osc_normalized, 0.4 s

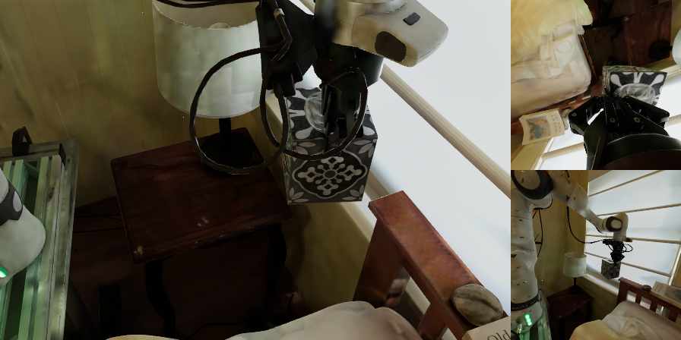R 526 -153 260, -2 0 -100, 15 99 0, 4. Camera 336 -569 682, 14 68 -72, 98 -21 0

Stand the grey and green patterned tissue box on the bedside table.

[-0.336, 0.469, -0.319, -0.003, -0.004, 0.383, 0.99]
